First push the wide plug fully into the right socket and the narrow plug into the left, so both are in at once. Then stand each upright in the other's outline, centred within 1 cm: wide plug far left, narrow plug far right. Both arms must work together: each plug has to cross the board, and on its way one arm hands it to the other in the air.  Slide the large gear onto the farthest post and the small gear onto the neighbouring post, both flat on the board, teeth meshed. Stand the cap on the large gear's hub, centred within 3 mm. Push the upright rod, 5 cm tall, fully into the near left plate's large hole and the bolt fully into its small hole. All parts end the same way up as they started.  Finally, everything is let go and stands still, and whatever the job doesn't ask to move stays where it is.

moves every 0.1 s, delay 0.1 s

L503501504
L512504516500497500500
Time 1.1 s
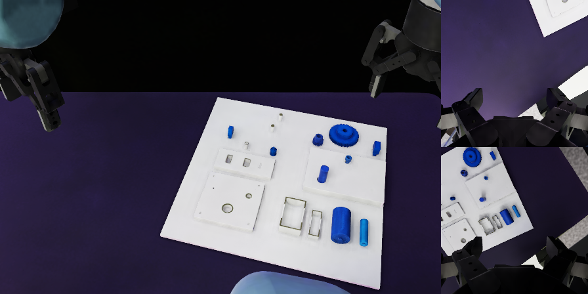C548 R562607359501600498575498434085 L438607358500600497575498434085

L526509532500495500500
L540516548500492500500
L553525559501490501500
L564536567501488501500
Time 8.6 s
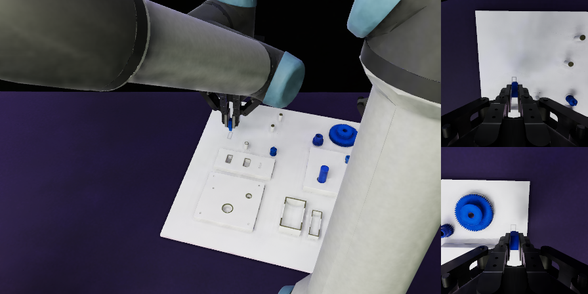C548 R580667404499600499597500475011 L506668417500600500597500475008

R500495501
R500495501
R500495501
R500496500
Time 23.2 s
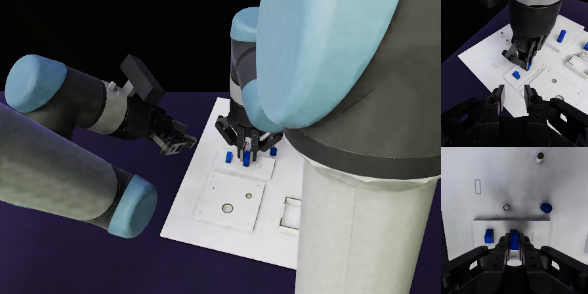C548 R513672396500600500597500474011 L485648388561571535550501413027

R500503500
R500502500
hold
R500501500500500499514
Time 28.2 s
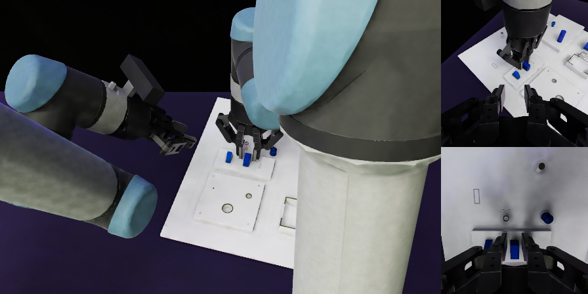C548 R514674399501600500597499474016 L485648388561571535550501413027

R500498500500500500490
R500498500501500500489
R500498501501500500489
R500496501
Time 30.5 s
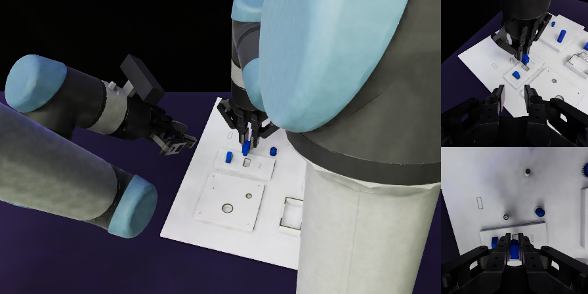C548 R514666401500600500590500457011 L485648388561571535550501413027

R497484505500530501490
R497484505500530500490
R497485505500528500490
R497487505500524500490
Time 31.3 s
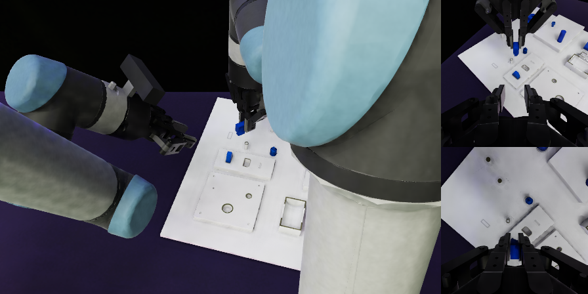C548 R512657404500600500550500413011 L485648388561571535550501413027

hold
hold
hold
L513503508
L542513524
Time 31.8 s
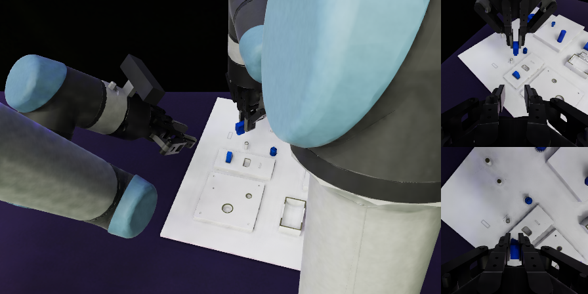C548 R512657404501600500549500413011 L485648388561571535550501413027

L569523536
L567524531
L538514515
L512504503
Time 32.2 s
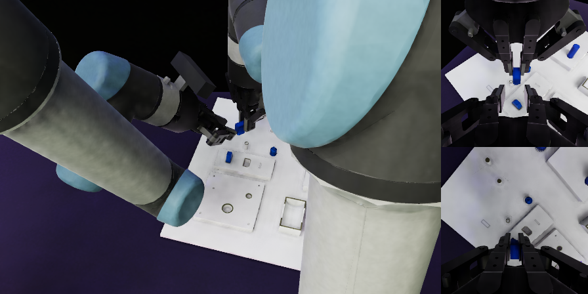C548 R512657404501600500549500413011 L504655399561571535550501413027

L502500499
L502499500
L502499500
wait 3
L501501500
L501501500
L502502501
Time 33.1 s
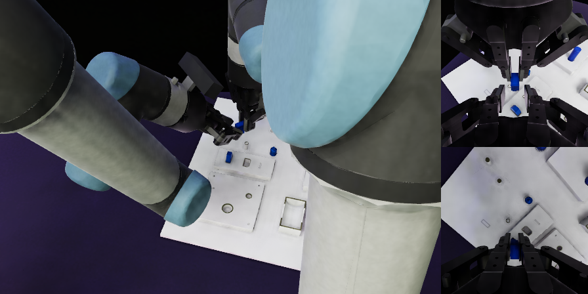C548 R512657404501600500549500413011 L506656400561571535550501413027

L502502501
L502503501
L502502501
L502502501
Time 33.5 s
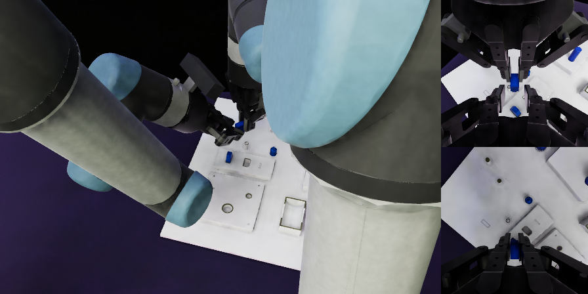C548 R512657404501600500549500413011 L506656400561571535550501413027

L502502502
L501502501
L501502501
L500501500500500500472
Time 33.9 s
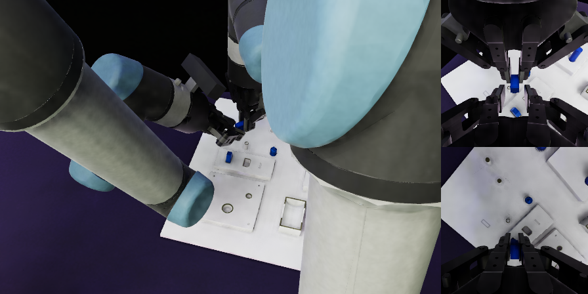C548 R512657404501600500549500413011 L507657400561571535550501413027

L500501500500500500472
L500500500500500500475
L500501500500500500489
L500501500500500500489
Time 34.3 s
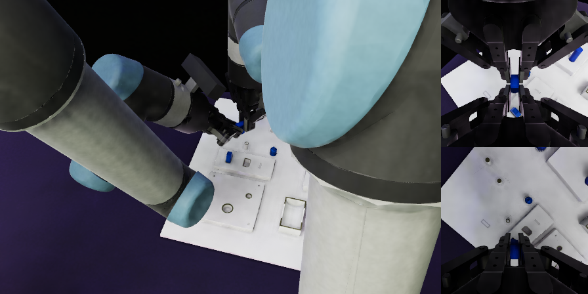C548 R512657404501600500549500413011 L507657400561571536550501413011

L500500500500500500489
hold
hold
R499500500500500500515
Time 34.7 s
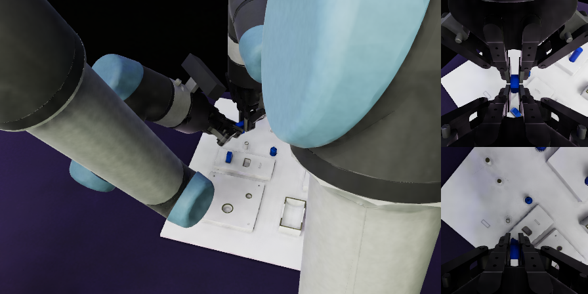C548 R512657404501600500549500413011 L507657400561570536550501413011

R499500500500500500515
R499500500500500500515
R500501500500500500507
R503497502
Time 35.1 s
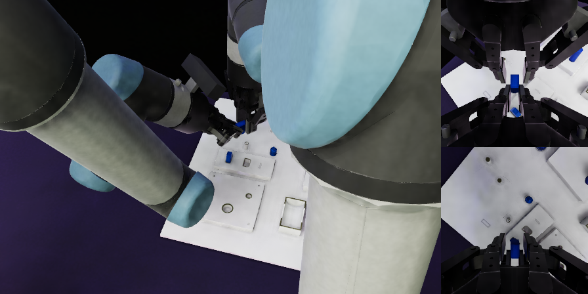C548 R512657404500600500549500413026 L507657400561571535550501413011

R506493503
R508489504
R508489504
R506492503
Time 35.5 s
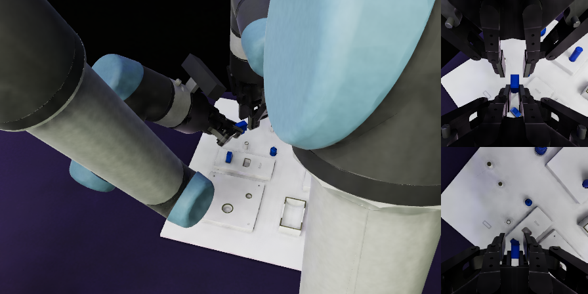C548 R513654405500600500550500413026 L507657400561571535550501413011

R504497501
R502499500
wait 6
R503502500498499501500
R510505500494498504500
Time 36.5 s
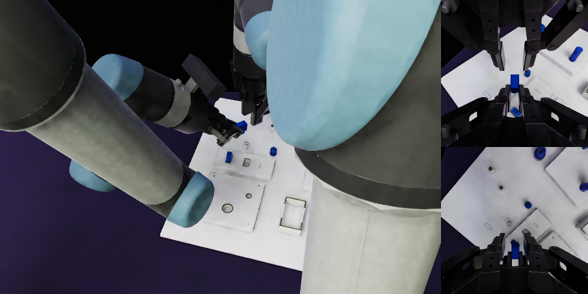C548 R515653405500600500549500413026 L507657400561571535550501413011

R520509500489497509500
R529512500484497514500
R535511500482498519500
R539508501481499523500
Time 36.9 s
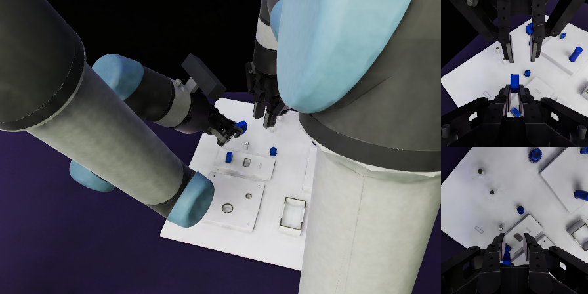C548 R522655405489598485553493415026 L507657400561571535550501413011

R540503502484501527500
R540498503487502528500
R538493504490505528500
R535491506493505525500
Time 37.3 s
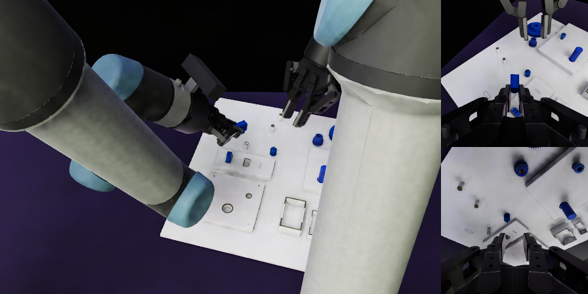C548 R536655406459585466554493416026 L507657400561571535550501413011

R528492506496506520500
R518495505498504512500
R508499502499502505500
R502502501
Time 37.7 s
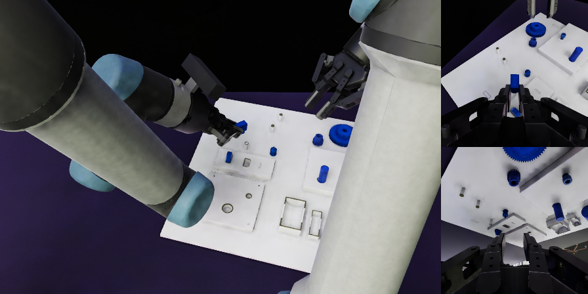C548 R546652408440572465550500413026 L507657400561571535550501413011

R500503500
R500502500
R500502500
hold
hold
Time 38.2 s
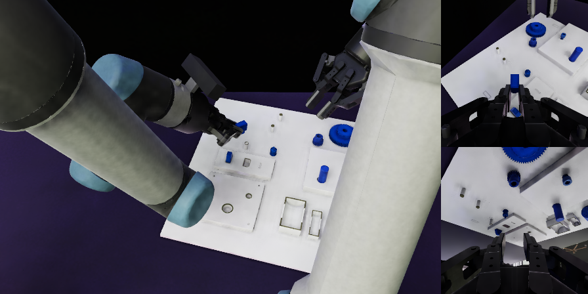C548 R546652409439571465550500413026 L507657400561571535550501413011

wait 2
L500503502499499500490
L500508506498494501490
L500517511497486503490
L500523516496478504490
L500527519496473504490
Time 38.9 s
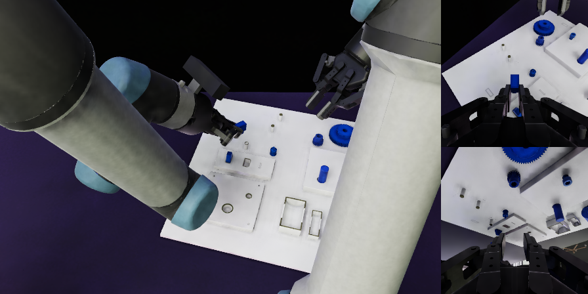C548 R546652409439571465550500413026 L507660403556573540559500419011

L499527520498470503490
L498525519500469502490
L497521517502469501490
L497516515503471499490
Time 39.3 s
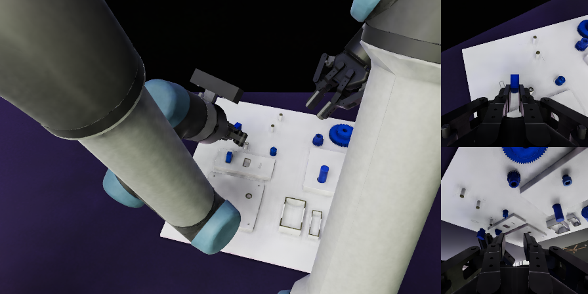C548 R546652409439571465550500413026 L506669410536575556584500446011

L497512512505475498490
L498508508505480498490
L499505504503488498490
L500503502501495499490
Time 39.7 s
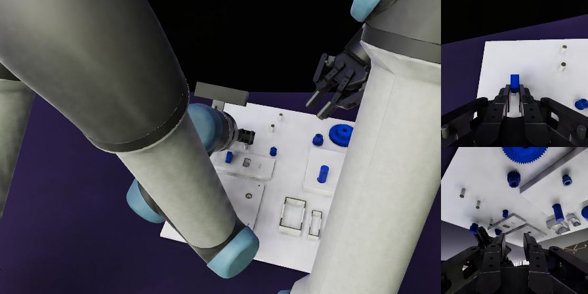C548 R546652409439571465550500413026 L505672413518571568596501473011

L500502501
L500502501
L500502500
L500502501
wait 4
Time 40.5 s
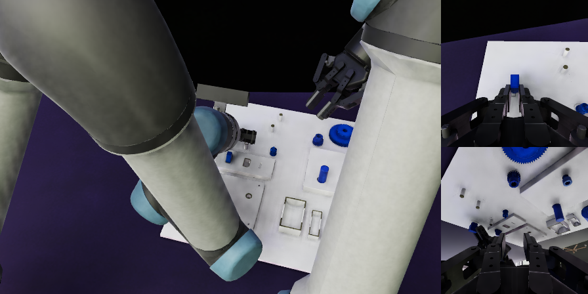C548 R546652409439571465550500413026 L505673414517571569597500475011

L499503499
L499505499
L499505499
L499504499
L500502500
hold
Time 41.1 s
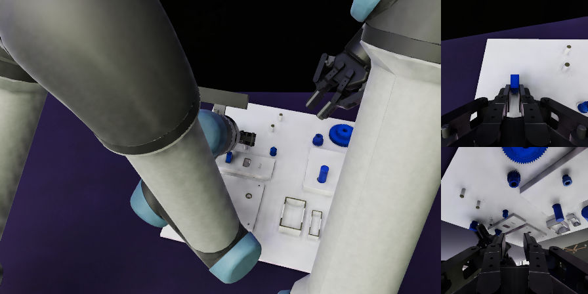C548 R546652409439571465550500413026 L505674414517571569597500475011

L500501500500499500515
L499501499500499500515
L499501499500500500515
L500501499500501500505
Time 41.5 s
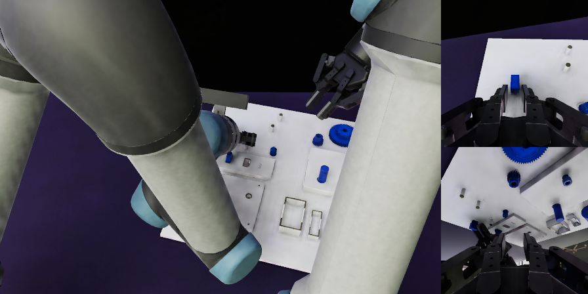C548 R546652409439571465550500413026 L505674414517571569597500476023

hold
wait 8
L499494498
L499489496
L499484496
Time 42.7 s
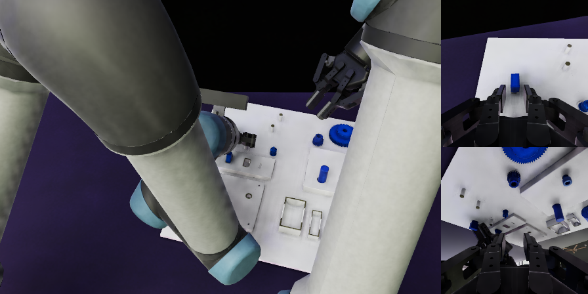C548 R546652409439571465550500413026 L504674413517571569597500476025

L500483496
L500482497
L500481498
L500481499
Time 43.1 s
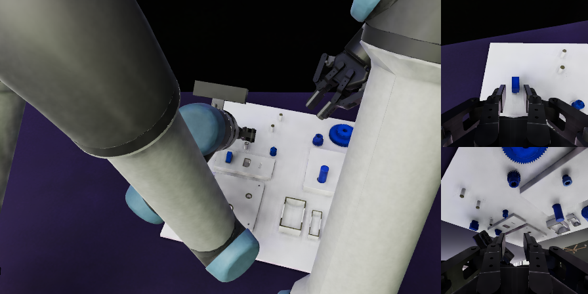C548 R546652409439571465550500413026 L504668412517571569597500475025

L501481499
L501481499
L501482499
L500482499
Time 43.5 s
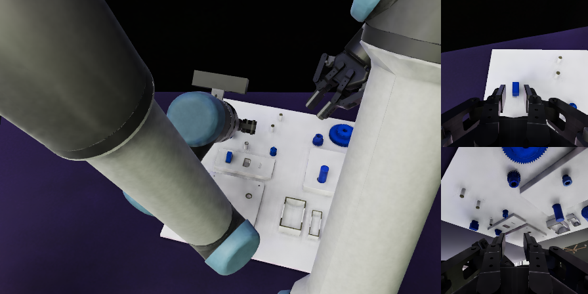C548 R546652409439571465550500413026 L504663411517571569597500475025

L501482499
L501487499
L501492499
L501497500
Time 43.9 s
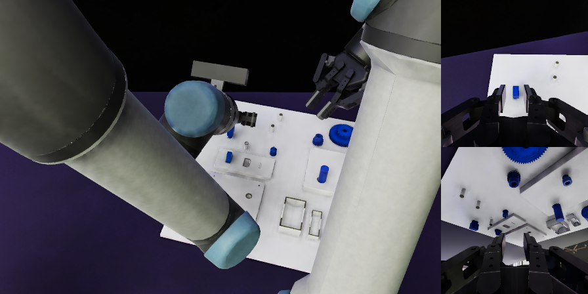C548 R546652409439571465550500413026 L504658411517571569597500475025

L501497500
L501497500
L501497500
L501498500
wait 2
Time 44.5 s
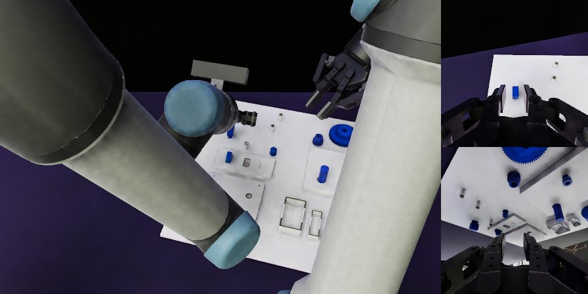C548 R546652409439571465550500413026 L504658411517571569597500475025

L501500500499500501500
L503504500497500502500
L505509499493501503500
L506513498489502504500
L506516497486502506500
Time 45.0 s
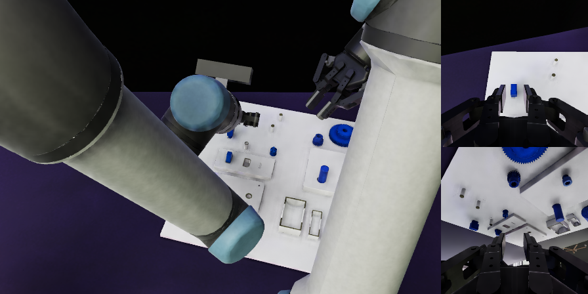C548 R546652409439571465550500413026 L505660411516575565597501475025

L505517495483502507500
L503516492481502507500
L500513488479501507500
L497509485478500507500
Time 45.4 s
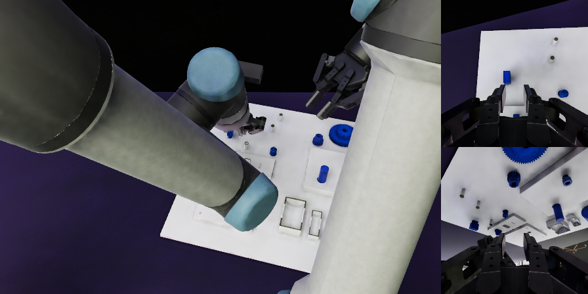C548 R546652409439571465550500413026 L507666408511588546596503472025

L495506483478499506500
L493501482478499505500
L493498481480498505500
L492494482482498505500
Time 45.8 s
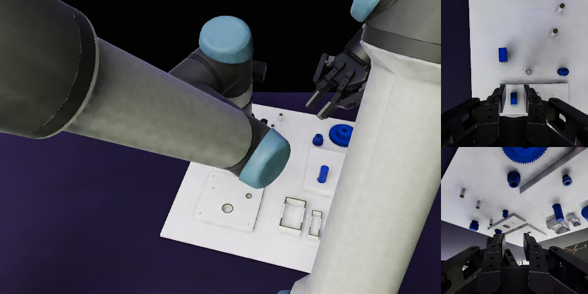C548 R546652409439571465550500413026 L506668401504598520596502471025

L493493484485498504500
L493492488489498502500
L496495493493498501500
L497497497497499500500
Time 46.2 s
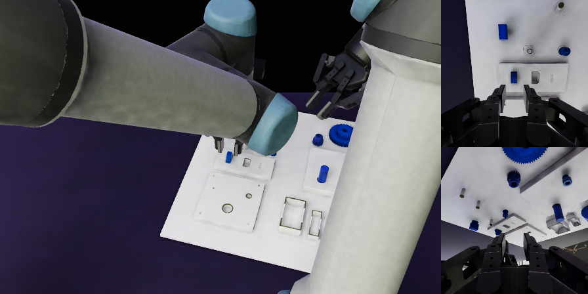C548 R546652409439571465550500413026 L504666396500600502596501473025

hold
hold
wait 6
L500506501
L500512501
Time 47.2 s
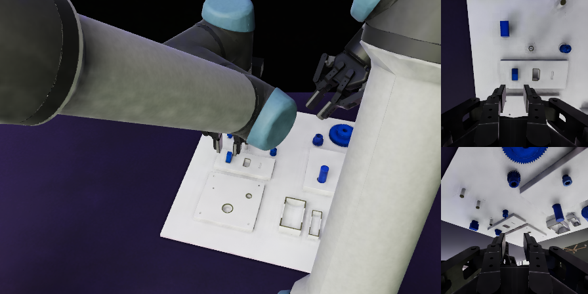C548 R546652409439571465550500413026 L504665395500600500596500474025

L500512501
L500511500
L499511500
L499512499
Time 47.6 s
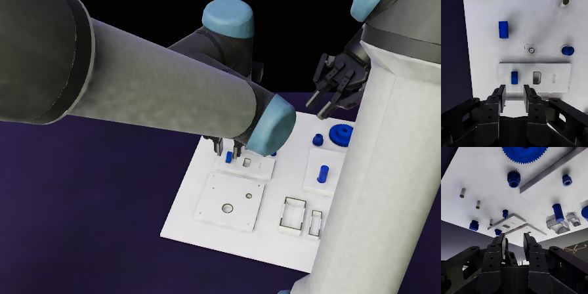C548 R546652409439571465550500413026 L504668396500600501596500474025

L499511499
L499511499
L499511499
L499510499
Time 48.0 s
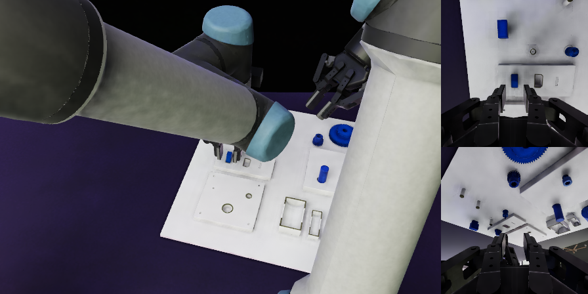C548 R546652409439571465550500413026 L504672396500600501596500474025

L499508498
L499506498
L499504498
L499503499
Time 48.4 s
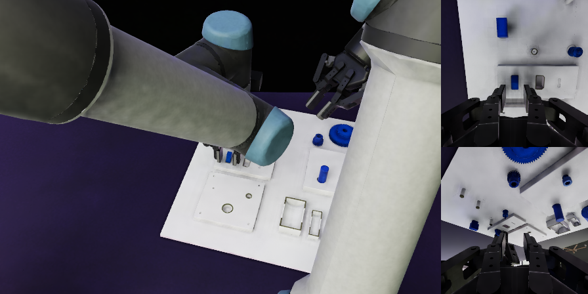C548 R546652409439571465550500413026 L504673396500600501596500474025

L500502499
L500501499500500501475
L500500499500500500475
L500499499500500500477
